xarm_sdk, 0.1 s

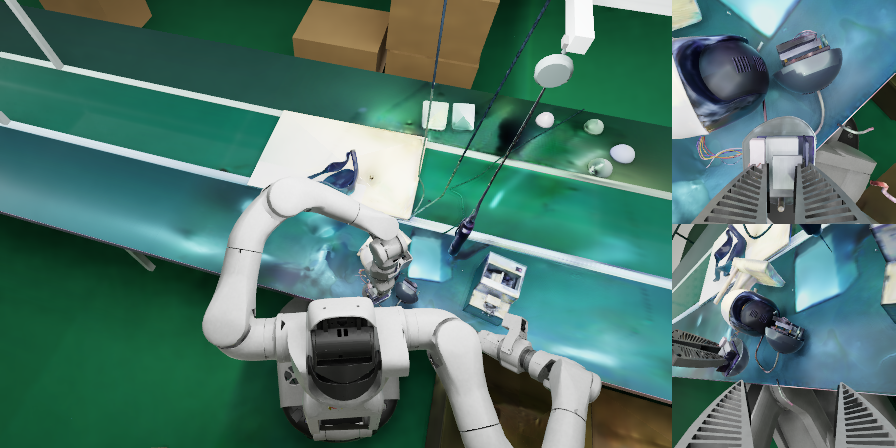R 93 -363 180, 57 47 -67, -19 -72 -67, 86. L 241 -142 130, 1 1 -100, -91 -42 -1, 25. Camera -195 17 1368, 49 -2 -87, -6 -100 -1
right.set_servo_cartesian([93.2, -362.5, 180.0, -135.3, -18.4, -32.4])
right.set_gripper_position(612)
left.set_servo_cartesian([241.3, -141.6, 130.2, -179.4, 0.1, -65.0])
left.set_gripper_position(179)

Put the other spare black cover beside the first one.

right.set_servo_cartesian([93.1, -362.6, 179.9, -135.3, -18.4, -32.4])
right.set_gripper_position(616)
left.set_servo_cartesian([235.0, -152.7, 111.3, -179.7, 0.3, -63.1])
left.set_gripper_position(106)
